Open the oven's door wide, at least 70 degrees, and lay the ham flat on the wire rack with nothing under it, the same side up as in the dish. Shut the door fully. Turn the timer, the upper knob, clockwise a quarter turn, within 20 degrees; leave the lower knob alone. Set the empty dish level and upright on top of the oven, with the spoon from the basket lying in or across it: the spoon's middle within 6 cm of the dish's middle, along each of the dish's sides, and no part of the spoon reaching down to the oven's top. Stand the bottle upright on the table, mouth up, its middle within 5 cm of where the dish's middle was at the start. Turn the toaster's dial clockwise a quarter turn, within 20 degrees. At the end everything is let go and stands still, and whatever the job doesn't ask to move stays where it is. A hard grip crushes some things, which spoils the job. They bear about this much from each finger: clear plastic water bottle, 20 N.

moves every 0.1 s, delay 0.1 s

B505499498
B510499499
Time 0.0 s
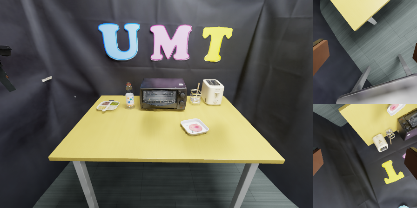C527 R633530284497560580413459528074e702534216 L391535356498595530573522435074e339523312 E500526

B515498500
B518498500
B520497500
B520497500
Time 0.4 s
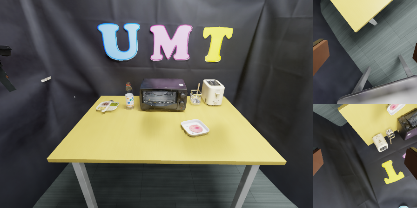C527 R633532283497560580413459528074e702535215 L391536355498595530573522435074e339524310 E500526

B521497500
B521497500
B521497500
B521497500
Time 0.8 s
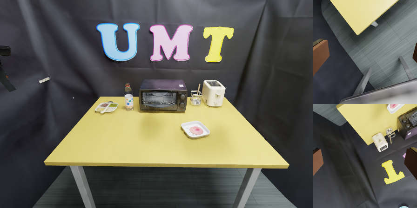C527 R634532286497560580413459528074e703536218 L391537357498595530573522435074e339525312 E500526

B521497500
B521497500
B521497501
B520497501
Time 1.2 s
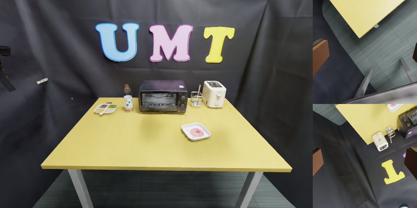C527 R634535281497560580413459528074e703539213 L392540352498595530573522435074e340528307 E500526

B520497500
B520497500
B521497500
B521497500
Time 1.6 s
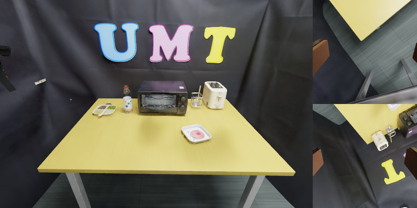C527 R634536284497560580413459528074e703540216 L391541354498595530573522436074e339529310 E500526

B521497500
B521497500
B521497501
B521497501
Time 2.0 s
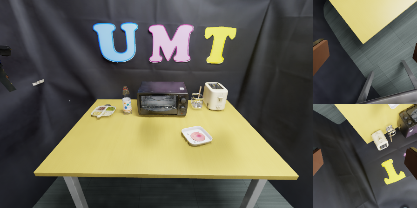C528 R634534284497560580413459528074e703538215 L392538356498595530573522435074e340526312 E500526

B521497500
B520496500
B520496500
B520496500
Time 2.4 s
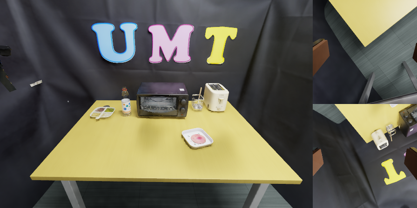C528 R631533286497560580413459528074e700537218 L389538358498595530573522435074e337526313 E500526

B521497500
B521497500
B521497500
B521497501
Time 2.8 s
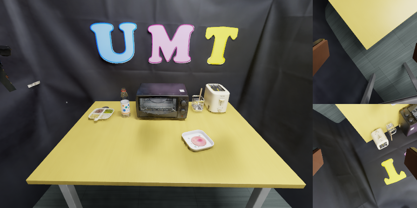C526 R633531285497560580413459529074e701535216 L391536358498595530572522435074e338524314 E500526

B521497500
B521497500
B520497500
B520497500
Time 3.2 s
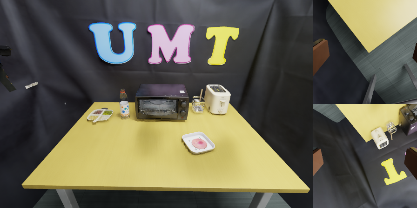C527 R633532286497560580413459528074e702536218 L391537357498595530573522435074e339525313 E500526

B520497501
B521497501
B521497500
B521497500
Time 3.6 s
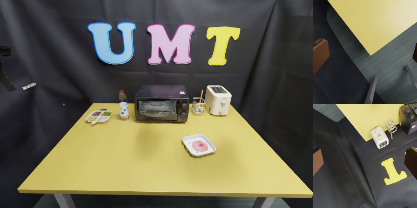C528 R637529289496560580413459527074e706533221 L393534357498595530573522436074e342522312 E500526

B521497500
B521497500
B520497500
B520497500
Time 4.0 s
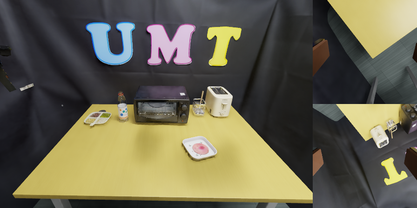C526 R632532287497560580413459528074e701535219 L389536359498595530573522435074e337524314 E500526

B520497500
B521497501
B521497501
B521497500
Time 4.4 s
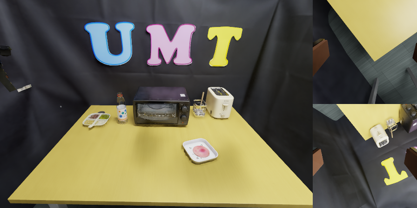C527 R633532286497560580413459528074e702536218 L391537358498595530573522435074e339525313 E500526

B521497500
B521497500
B520497501
B520497500
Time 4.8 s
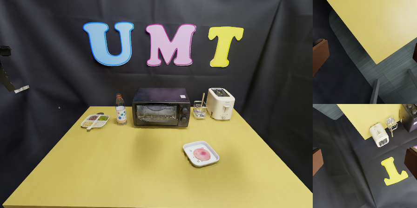C527 R633532285497560580413459528074e702536216 L390537356498595530573522435074e338525311 E500526

B520497500
B521497501
B521497501
B521497500
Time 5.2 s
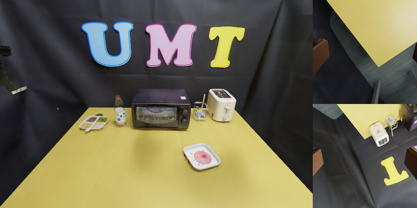C527 R636532283497560580413459528074e705536214 L393537354498595530573522435074e341525310 E500526

B521496500
B521496500
B521496500
B521497500
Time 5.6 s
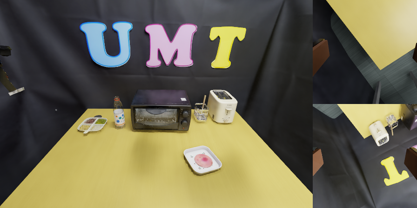C527 R628533284497560580413459528074e697537216 L386537355498595530573522435074e334526310 E500526

B521497501
B520497501
B520497500
B520497500
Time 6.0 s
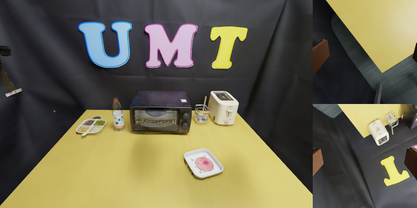C527 R636530284497560580413459528074e705533215 L394534357498595530572522435074e342522313 E500526

B520497500
B521497500
B521497501
B521497501
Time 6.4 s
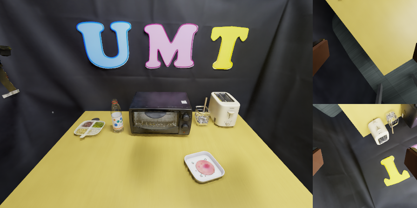C527 R633530284498560580414459530074e701534214 L392535359498595530572522434074e339523316 E500526

B521497500
B521497500
B521497500
B521497501
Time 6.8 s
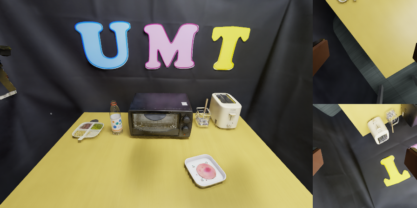C527 R631529284497560580413459528074e700533215 L389533356498595530573522435074e337522312 E500526

B520497501
B520497500
B520497500
B521497500
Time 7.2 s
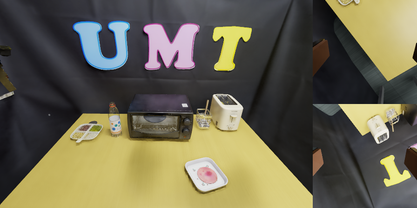C527 R633531284497560580413459528074e702535216 L391536357498595530572522435074e339524313 E500526

B521497500
B521497501
B521497501
B521497501
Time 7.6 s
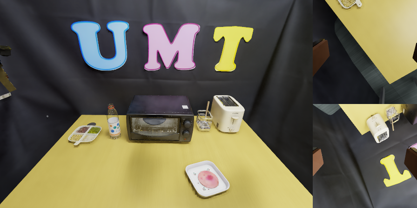C527 R634532284497560580413459528074e702536215 L391537357498595530573522435074e339525312 E500526

B521497500
B520497500
B520497500
B520497500
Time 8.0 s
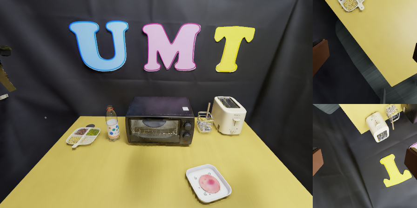C527 R633532284497560580413459528074e702536216 L390537355498595530573522435074e338525310 E500526

B521497500
B521496500
B521496501
B516497501
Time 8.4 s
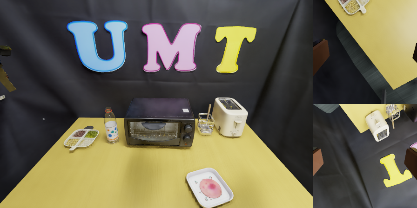C527 R635533287497560580413459528074e704537218 L392538358498595530573522435074e340526313 E500526

B511498500
B506499500
hold
hold
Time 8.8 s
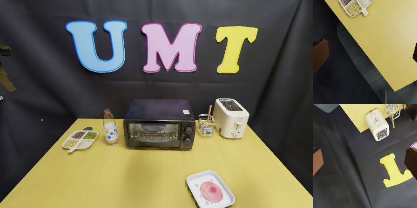C527 R635533284497560580413459528074e704536215 L393537355498595530573522435074e341526311 E500526

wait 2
R498498507498503501500 L510504503500502500500
R495497514496505503500 L520508506501505500500
R490496526492509504500 L530513508501507501500
R486496536490513505500 L535515510500508501500
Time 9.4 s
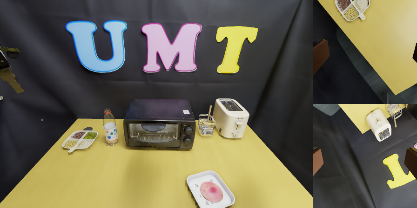C527 R633531290500565576418457538074e699526216 L401541357500595532569523431074e345527314 E500526

R481502545489514505500 L542518512501510501492
R476507551488514505500 L548520514501510501492
R474515550488512504500 L549521514501511501493
R471521549489511504500 L550522514501512501495
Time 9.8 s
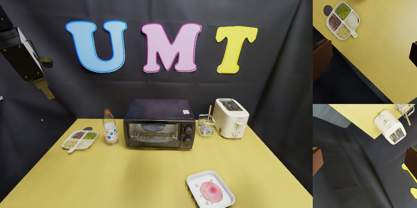C527 R622534311509577563431459560074e685503226 L421549363504594533556525421065e355529321 E500526

R470526546490510503500e459457541 L550522514501511501494
R469531543490508503500e459464545 L550521514501511501495
R467535538490508503500 L550521514501511501494
R467538535491507503500 L550522514501511501500
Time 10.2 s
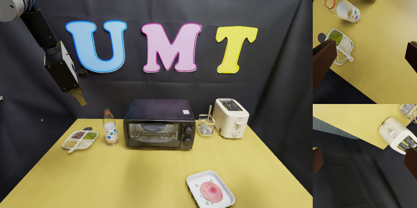C527 R608546330512586550443465574074e668487245 L443558370509594534542527413058e369533327 E500526

R467541531492506502500 L548522513501511501495
R466543527491506502500 L549521513501511501500
R465545522491505503500 L550521513501511501494
R465548519491505503500 L550522514501511501495
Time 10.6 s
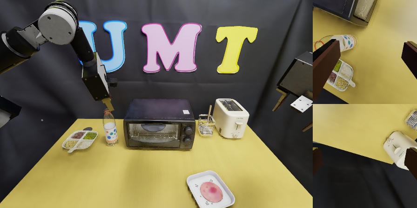C527 R593564342511592537452472583074e653483267 L465567376513593534526529408051e384537331 E500526

R465549515492505503500 L549523514501511501494
R464549511492505503500 L548523513501511501500
R464550506491505503500 L544528513501511501500
R464551503491505503500 L541533514501511500500
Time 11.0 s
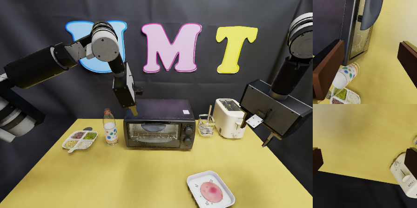C527 R577586347509596525460480590074e639487287 L486577383518593533510532406046e399542333 E500526

R465550499491505503500 L530532511501509500500
R464550496491505504500 L521530509500507501500
R463550492491505504500 L515523507500505501500
R464548488491505503500 L510515504501504501500
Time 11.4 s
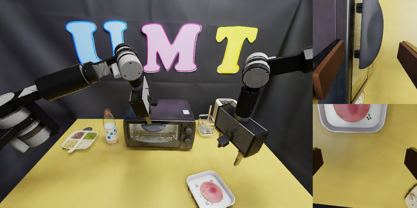C527 R561607346504599511469490594074e626495304 L497590387521592531499532405046e407548334 E500526

R468543487492504503500 L505507502
R473536487493503503500 L500502500
R480525490495503502500
R487516494497502501500 Le498493499
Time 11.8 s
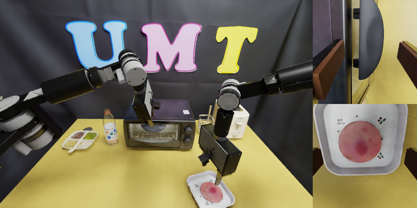C527 R549622341500600501474499597074e617504314 L497592387522592532497533406046e408550334 E500526

R494508497 Le498493499
R499503499
hold
hold
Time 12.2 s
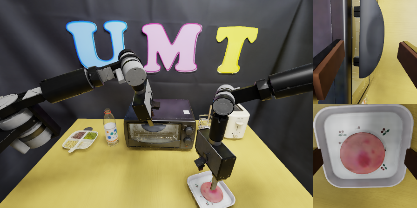C527 R547624340500600500475500597074e615506315 L497591387521592532496533406046e408549334 E500526

hold
hold
hold
hold
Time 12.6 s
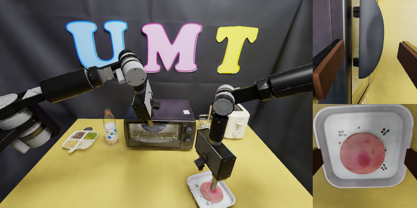C527 R548624340500600500475500597074e615507316 L498592387522592532496533406046e409549333 E500526

hold
R501507500 L501505501497500500500
R501514499 L502510502494500500500
R502524498 L503516503492501500500
R503533498 L504521504491501500500
R503531498 L503518503495500500500
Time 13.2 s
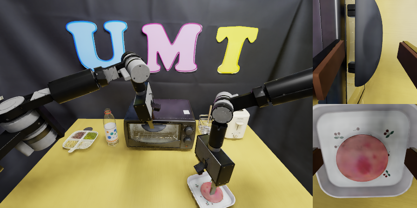C527 R548634340499600500475500597074e613510318 L498598389522595521496522403046e412551333 E500526

R502527498 L501513501
R501520499 L500507501
R501514499 Le499494499
R500507500 Le499493499
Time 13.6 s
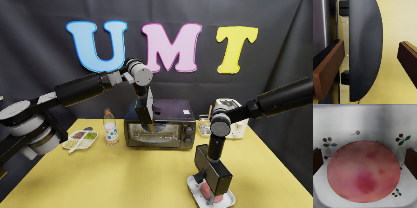C527 R549644340500600500475500597074e611515322 L499602389522596520496521402046e413553333 E500526

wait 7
R500501500
R500501499 L500501500
R500501499 L500502500
R500502500 L499503500
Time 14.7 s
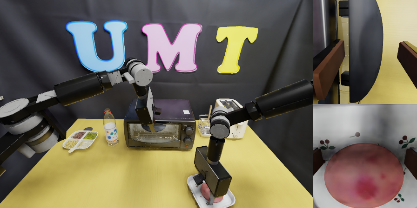C527 R549644340500600500475500597074e611515322 L499602389522596520496521402046e413552333 E500526

L499503500
L500502500
L500502500
L500503500
